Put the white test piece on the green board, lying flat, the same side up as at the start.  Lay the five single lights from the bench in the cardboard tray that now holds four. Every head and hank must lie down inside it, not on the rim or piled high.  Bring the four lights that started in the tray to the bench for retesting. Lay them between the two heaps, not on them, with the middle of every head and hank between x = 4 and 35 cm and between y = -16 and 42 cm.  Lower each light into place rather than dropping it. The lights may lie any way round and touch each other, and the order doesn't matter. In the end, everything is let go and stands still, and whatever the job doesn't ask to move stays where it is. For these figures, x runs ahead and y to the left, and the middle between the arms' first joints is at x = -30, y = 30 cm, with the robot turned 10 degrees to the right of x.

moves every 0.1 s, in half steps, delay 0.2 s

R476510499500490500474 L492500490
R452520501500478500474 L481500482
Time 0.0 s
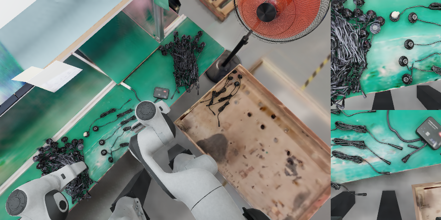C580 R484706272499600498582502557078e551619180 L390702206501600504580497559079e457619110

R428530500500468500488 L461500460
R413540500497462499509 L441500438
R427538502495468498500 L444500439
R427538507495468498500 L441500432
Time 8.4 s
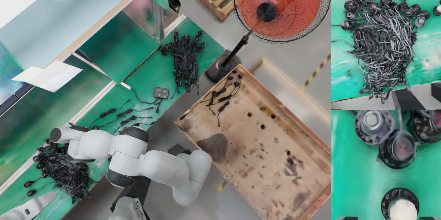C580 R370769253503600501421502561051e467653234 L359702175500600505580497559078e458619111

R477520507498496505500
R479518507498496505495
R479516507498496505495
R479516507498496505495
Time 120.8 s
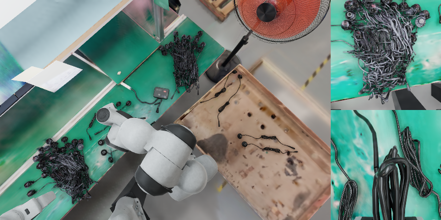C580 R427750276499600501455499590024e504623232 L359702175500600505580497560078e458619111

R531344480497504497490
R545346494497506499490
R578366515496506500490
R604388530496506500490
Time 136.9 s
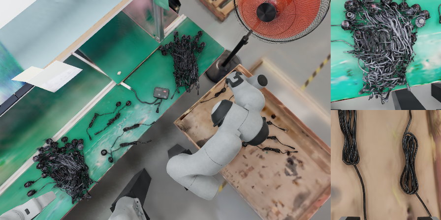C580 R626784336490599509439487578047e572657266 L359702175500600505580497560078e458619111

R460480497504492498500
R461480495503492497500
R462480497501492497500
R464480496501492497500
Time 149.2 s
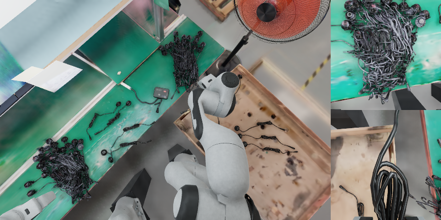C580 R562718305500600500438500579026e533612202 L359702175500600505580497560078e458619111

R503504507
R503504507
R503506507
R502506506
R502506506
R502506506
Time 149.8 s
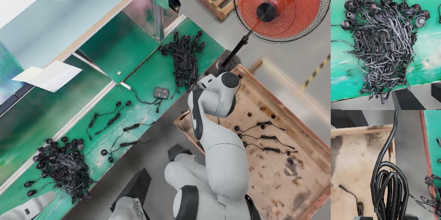C580 R562718305500600500438500579026e533612202 L359702175500600505580497560078e458619111

R502504506
R502502506
R502500504
R502498504
R502496504
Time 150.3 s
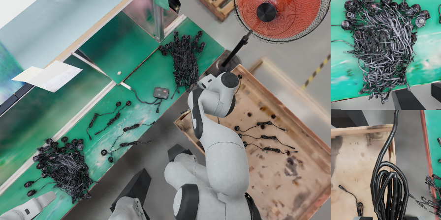C580 R562719305500600500438500579026e533612203 L359702175500600505580497560078e458619111

R502496504
hold
hold
R472496505
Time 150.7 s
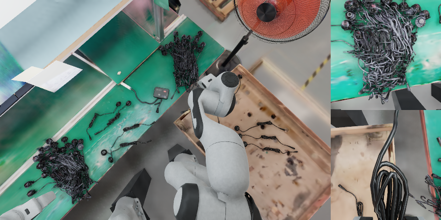C580 R562718306501600500438500579026e533612204 L359702175500600505580497560078e458619111

R442494511499500503490
R424490515
R407488517
R401484518
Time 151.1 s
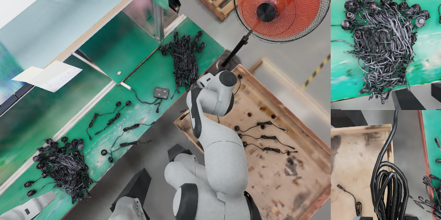C580 R558718307501600500438501578026e533612204 L359702175500600505580497560078e458619111

R399484517500502506490
R399482517500502506490
R398482515500502506490
R401482513500502506490
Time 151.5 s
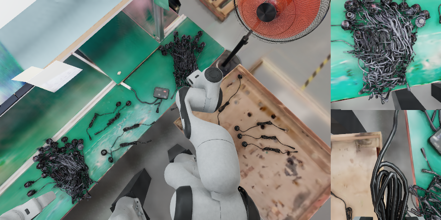C580 R543717311502600501438500578026e531612204 L359702175500600505580497560078e458619111

R401482513499502507490
R400484514499502507490
R402486515499502507490
R399490512499502507490
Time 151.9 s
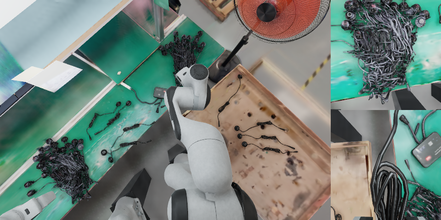C580 R529714314501600503437498578026e529612205 L359702175500600505580497560078e458619111

R398492510499504507490
R398494506497504508490
R399496501496504506490
R398500495498502505490
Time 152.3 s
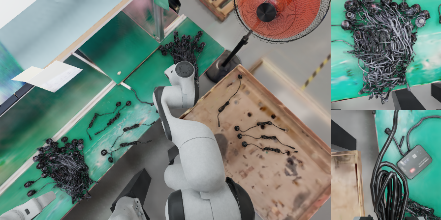C580 R514713316500600504438497578026e528612206 L359702175500600505580497560078e458619111

R401502492498502505490
R400504484499502507490
R401506481499502507490
R404508478499502507490
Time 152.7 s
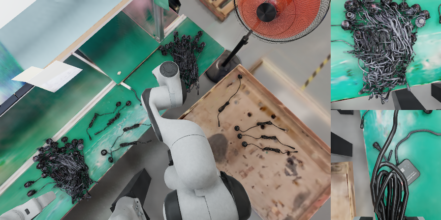C580 R500713316499600504438497578026e526612208 L359702175500600505580497560078e458619111

R404512473500504506490
R407516470500504506490
R408518467500504506490
R410522462500502506490
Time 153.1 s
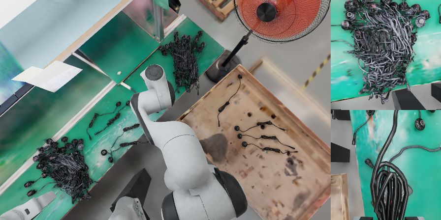C580 R486715312499600504438496578026e524613209 L359702175500600505580497560078e458619111

R411522459500502506490
R413524459500502506490
R414526456500504506490
R417530452500504506490
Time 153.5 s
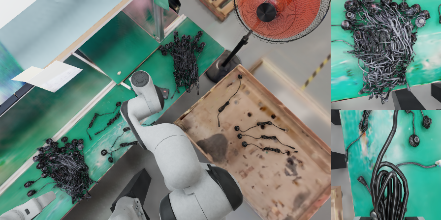C580 R472718307498600504438495578026e523613210 L359702175500600505580497560078e458619111

R419530452500504506490
R423536450
R426540449
R429542450
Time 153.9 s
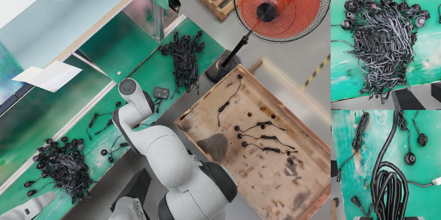C580 R459721300496600505439494579026e520613213 L359702175500600505580497560078e458619111

R433546448
R437548448
R437550448
R439552448
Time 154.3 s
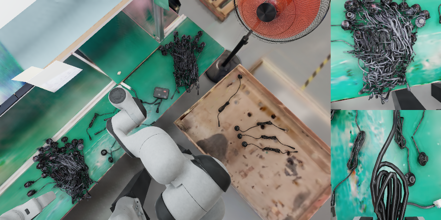C580 R447727292495600504439493579026e518614216 L359702175500600505580497560078e458619111

R437552448
R438552450
R436554451
R435556454
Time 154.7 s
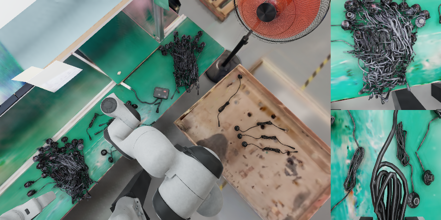C580 R437734284495600505439493579026e515616222 L359702175500600505580497560078e458619111

R434556456e457524548
R436562457e451530549
R440568460
R447566468
